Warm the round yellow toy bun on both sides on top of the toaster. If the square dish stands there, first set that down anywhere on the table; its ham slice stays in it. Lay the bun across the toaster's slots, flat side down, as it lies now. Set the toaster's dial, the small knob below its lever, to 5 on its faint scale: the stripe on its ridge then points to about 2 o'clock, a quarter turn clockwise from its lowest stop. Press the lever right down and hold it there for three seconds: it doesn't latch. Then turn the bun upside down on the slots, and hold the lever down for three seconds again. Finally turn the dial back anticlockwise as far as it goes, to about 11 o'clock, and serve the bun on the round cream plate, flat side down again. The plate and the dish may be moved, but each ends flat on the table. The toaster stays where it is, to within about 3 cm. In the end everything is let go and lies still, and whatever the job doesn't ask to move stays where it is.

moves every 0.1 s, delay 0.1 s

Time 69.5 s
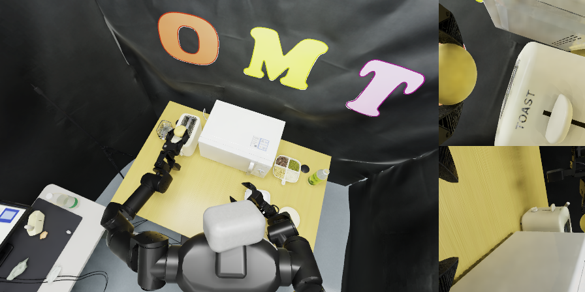C566 R526804320437550559568500573093e591757201 L452779401529513595408532524070e404743264

L498496494499500498490
L498497494499499498490e498502492
L498497494499499497490e498502492
L498497494500500497490
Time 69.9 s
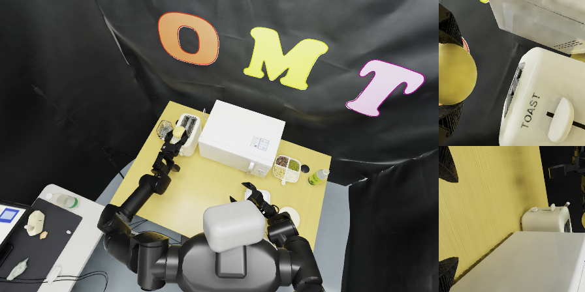C566 R526804320437550559568500573093e591757201 L451777398529514595409536523070e402742261

L499498497
hold
hold
hold
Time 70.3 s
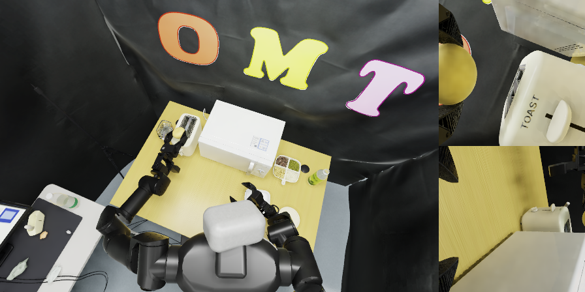C566 R526804320437550559568500573093e591757201 L451777398530513595410537523070e402742259

L502501486497500492490
L505504472495500485490
L507507464494502483490
L507508463493502482490
L506506464494501483490
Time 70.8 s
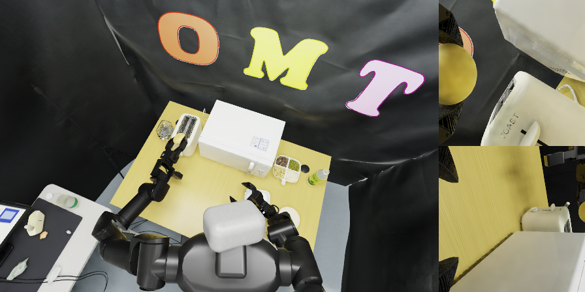C566 R526804320437550559568500573093e591757201 L453779387533513593420556520070e399741253

L507506464494501483490
L509507465493502482490
L510507467493502482490
L514507471493502483490
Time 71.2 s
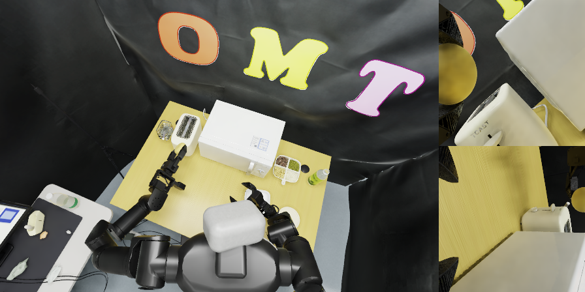C566 R526804320437550559568500573093e591757201 L456781373538512592438577515070e395740244

L517508472493501483490
L521508475493501483490
L525509477492502483490
L529509480491502482490
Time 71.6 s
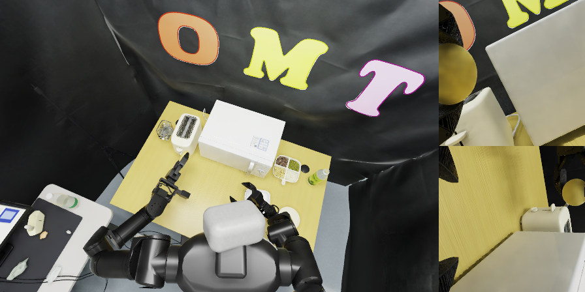C566 R526804320437550559568500573093e591757201 L463784363542512590459591507070e395740238

L531508483492502482490
L532508483492502483490
L532510483491502483490
L533510482491502482490e516516489
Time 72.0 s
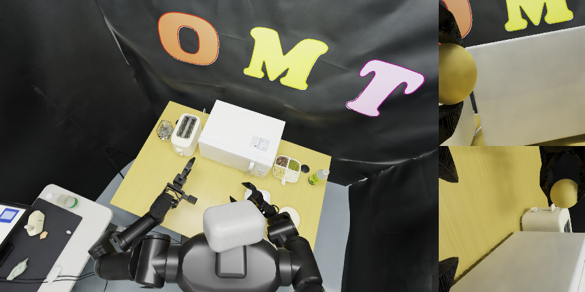C566 R526804320437550559568500573093e591757201 L474788356547512587483598496070e398744235

L533510483492502482490e518517488
L530511484491502483490
L529511485491502484490
L531512484491502484490
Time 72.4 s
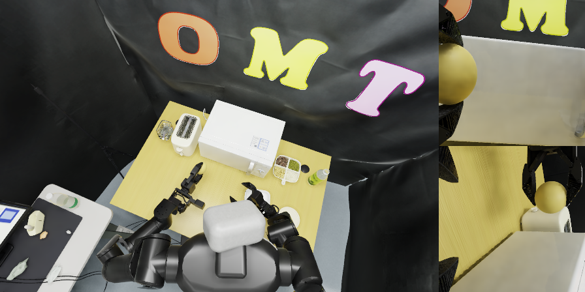C566 R526804320437550559568500573093e591757201 L486792350552510585507598484070e405750232

L532514483490502483490
L531514483489502483490
L530515483489502484490
L530515483489502484490
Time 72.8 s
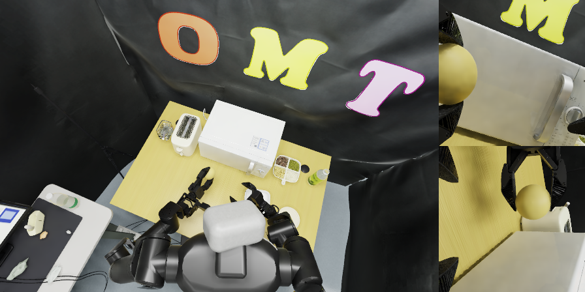C566 R526804320437550559568500573093e591757201 L498797344557509582529591470070e411755230

L530516484489502484490
L530514485490502484490
L530514485490502484490
L529513485490503486490
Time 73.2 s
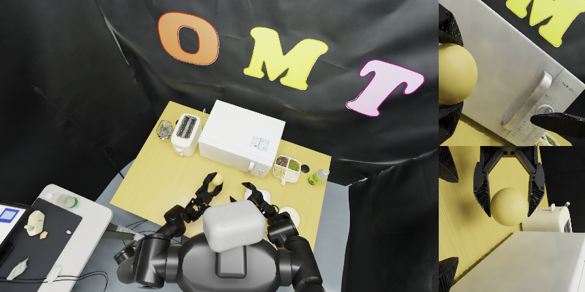C566 R526804320437550559568500573093e591757201 L510803337561508579548576456070e418759229

L524511488491502488490
L520507491493502491490e516507497
L512504494496501495490
L509503495497500495490
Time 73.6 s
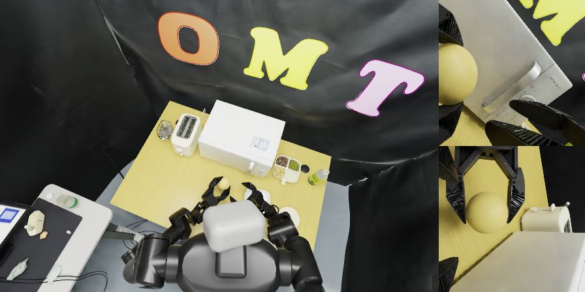C566 R526804320437550559568500573093e591757201 L519807332564507576557562446070e424762229

L509504495497501495490
L511503494496501495490
L509502496497501496490
L509501496498501497490
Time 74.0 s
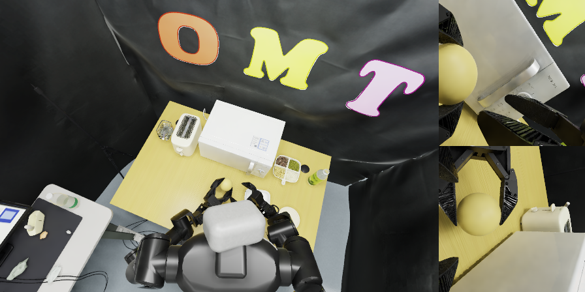C566 R526804320437550559568500573093e591757201 L521808331565507576561556444070e426763228

L508502496498501497490
L508501496498501496490
L508502496497501497490
L506501497
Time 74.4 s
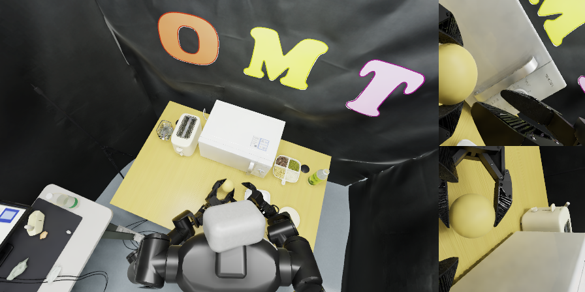C566 R526804320437550559568500573093e591757201 L524809330565506575563552441070e428764228

L504499499
L503499499
L503499499
L502499499
L502499499
L502499499
hold
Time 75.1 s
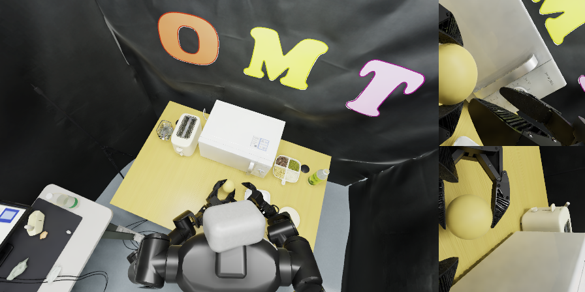C566 R526804320437550559568500573093e591757201 L525809329566507575563550441070e428764228

hold
hold
L511493491e503500494
L530479477e508500482
L535473472e510500479
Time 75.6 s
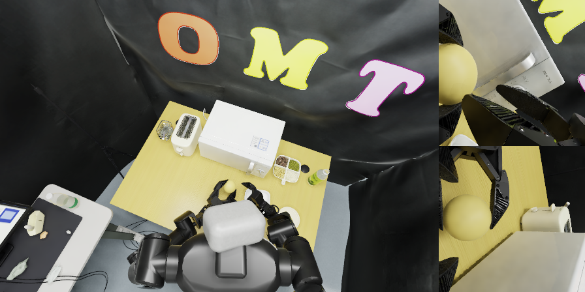C566 R526804320437550559568500573093e591757201 L528807327566507575562551441070e429764227

L520481483e506500487
L504496496
L499502500
L499502500
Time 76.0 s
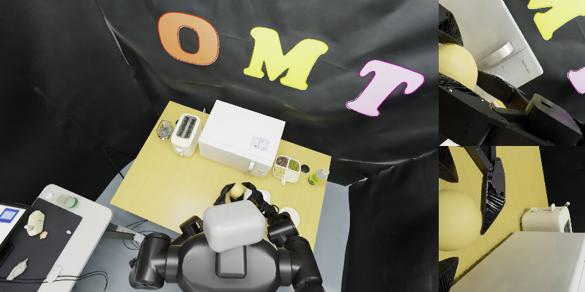C566 R526804320437550559568500573093e591757201 L535801322566506575563550440070e431764222

L498502500
L498502500
L499501501
L499501500
R500500500500500500460
R500500500500500500460
R500500500500500500460
R500500500500500500460
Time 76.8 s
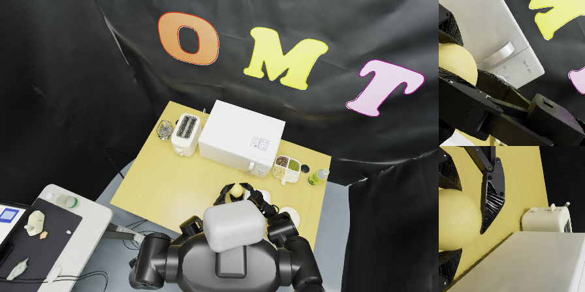C566 R526804320437550559568500573071e591757201 L535802322566507575563550441070e431764222

R500500500500500500460
R500500500500500500460
R500500500500500500460
hold
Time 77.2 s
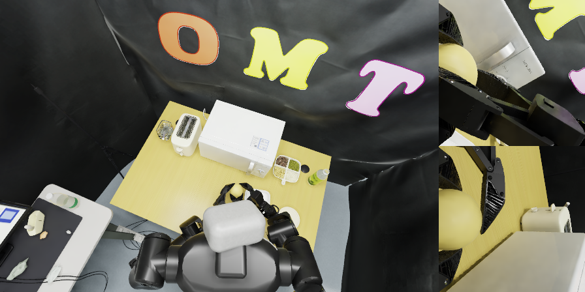C566 R526804320437550559568500573070e591757201 L535802322566507575563550441070e431764222

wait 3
L501500500500500499524
L501500500500500499524
L501500500500500500521
L499501502500500500511
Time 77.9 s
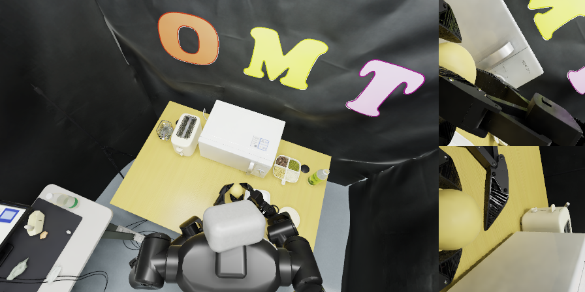C566 R526804320436550559568500573070e591757201 L535801321566506575563550440086e431764222

hold
hold
hold
hold
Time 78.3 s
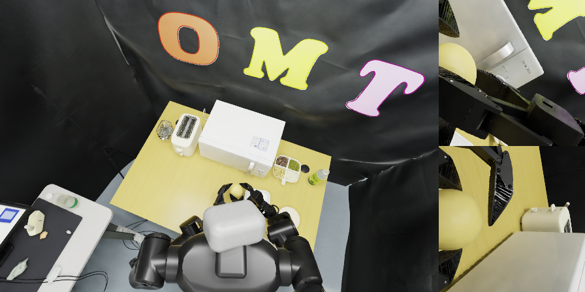C566 R526804320436550559568500573070e591757201 L535802322566506575563550440093e430763221

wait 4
L489501489e490495492
L466501465500499500500e469482476
L450499444e453470466
L460498448e459471472
L482497474e480484487
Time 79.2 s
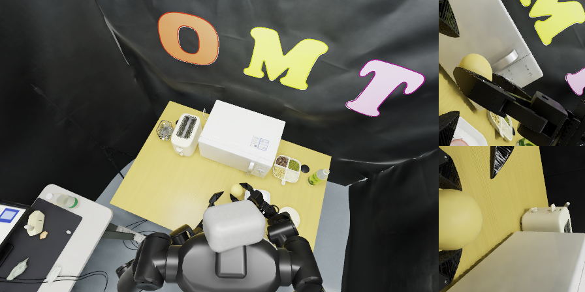C566 R526804320437550559568500573070e591757201 L522801308565506576564550441093e420758215

L496497493
L500498500
hold
hold
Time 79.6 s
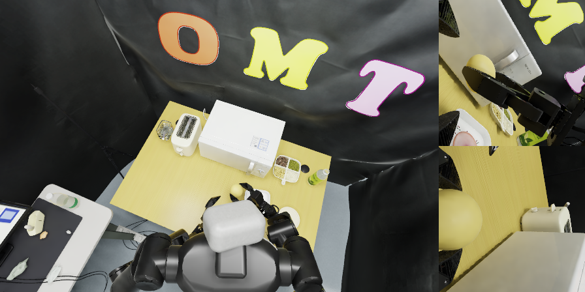C566 R526804320437550559568500573070e592756200 L519801304565506575563550441093e416754212

R509505499499501499490e501499498
R533519493495504496490e504494492
R564535483489507492490e508488483
R593545471485510489490e512481477
R612543460484512487490e515476473
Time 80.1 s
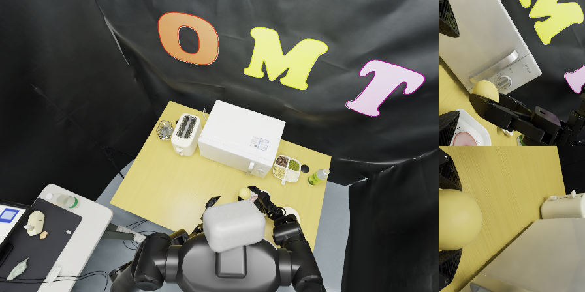C566 R543813316444560558573502568070e594753196 L519800304565506575563550441093e416754212

R620537449482513486490e516472472
R617526444483513486490e515471474
R604513447486511488490e513472478
R581505455488509491490e510477483
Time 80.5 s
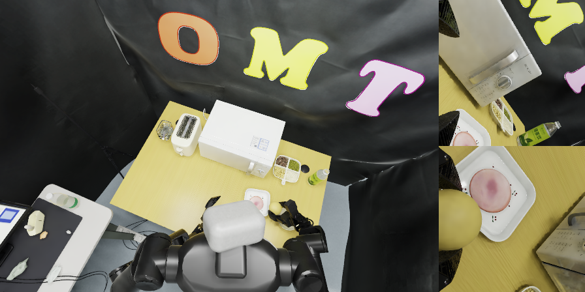C566 R588826297467580549584501554070e599744187 L519800304565506575564550441093e416754212

R550501471493506494490e507485490
R519499488497502498490e503493496
R504500496
hold
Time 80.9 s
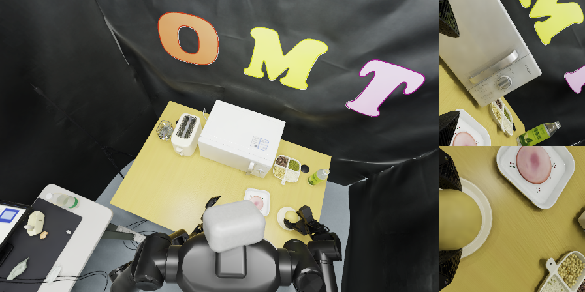C566 R606826287476587544588500548070e602738183 L519800304565506575564550441093e416754212

hold
hold
R499506500
R498512500
R497516499
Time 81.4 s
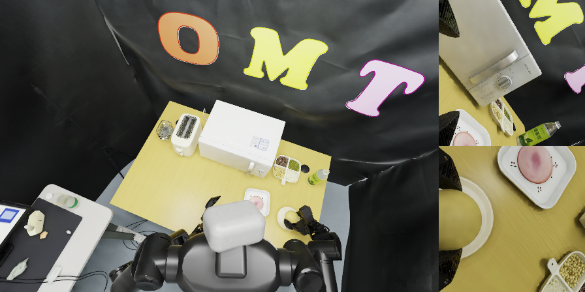C566 R606828287476587544588500548070e602738183 L519800304565506575564550441093e416754212

R497512499
R498511499
R498512500
R498509500500500500524
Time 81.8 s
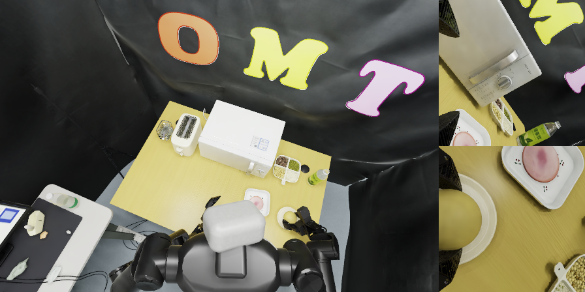C566 R606833287476587544588500548070e601740184 L519800304565506575564550441093e416754212

R498503500500500500524
R499500501501500500521
R499500501501500500511
hold
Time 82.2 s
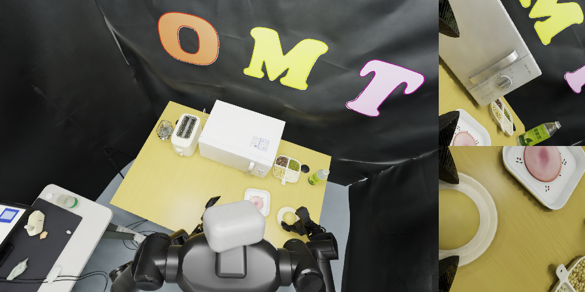C566 R605834287476586544587500549091e601740184 L519800304565506575564550441093e416754212

hold
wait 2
R500495497
R501489496
R502485497
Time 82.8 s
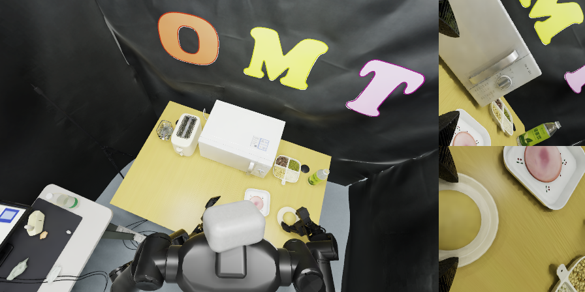C566 R605832286476587544588500548093e601739183 L519800304565506575564550441093e416754212

R502484497
R501484497
R501488498
R501488498
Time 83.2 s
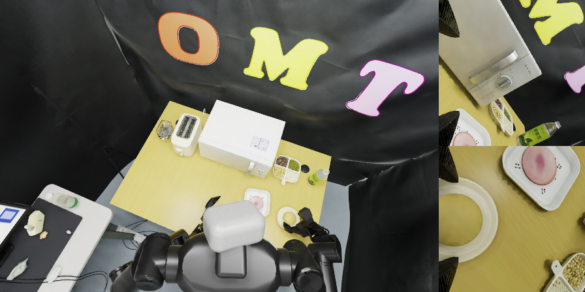C566 R606827285476586544588499548093e601737181 L519800304565506575564550441093e416754212

R501486497
R501484497
R501484497
R501485497
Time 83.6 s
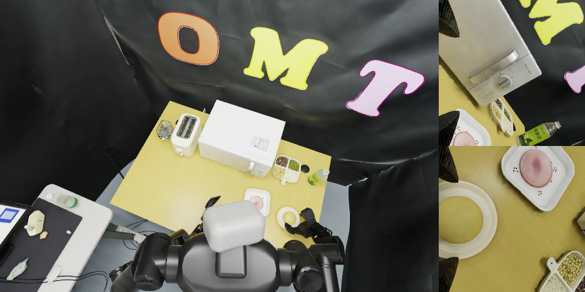C566 R607822284476587544588500548093e601735180 L519800304565506575564550441093e416754212

R501488498
R500494499
R499497500
hold
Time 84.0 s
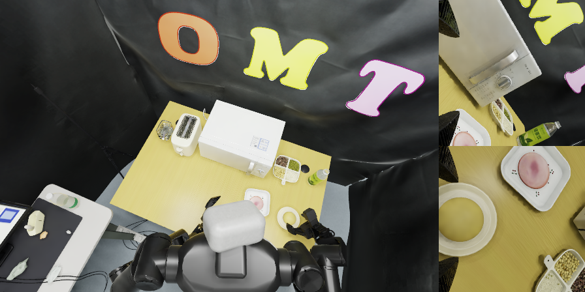C566 R608819283476587544588499548093e600733178 L519800304565506575564550441093e416754212

hold
hold
hold
hold
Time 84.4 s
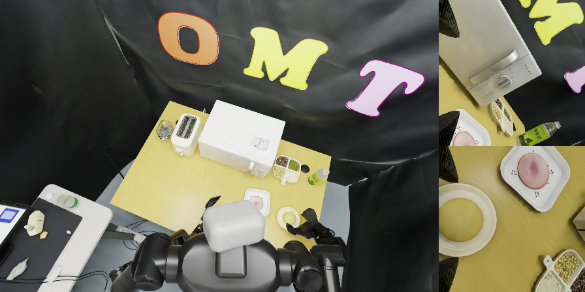C566 R607819283476586544588500548093e600733178 L519800304565506575564550441093e416754212

hold
hold
hold
hold
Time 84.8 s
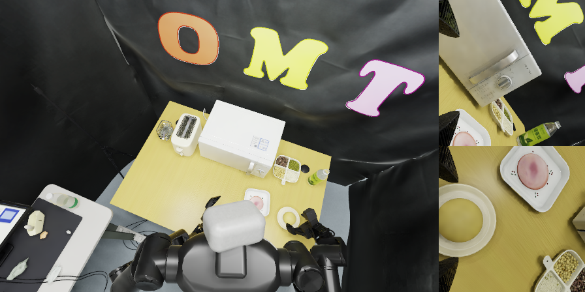C566 R607818283476586544588500548093e600733178 L519800304565506575564550441093e416754212

hold
hold
hold
hold
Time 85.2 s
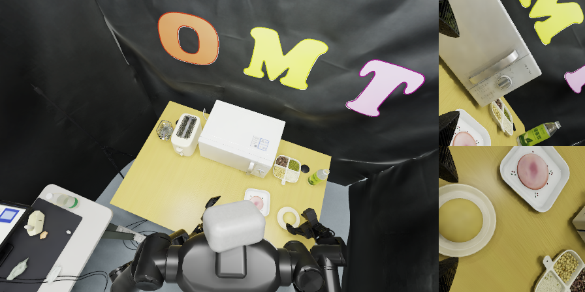C566 R607818283476586544588500548093e600733178 L519800304565506575564550441093e416754212

done
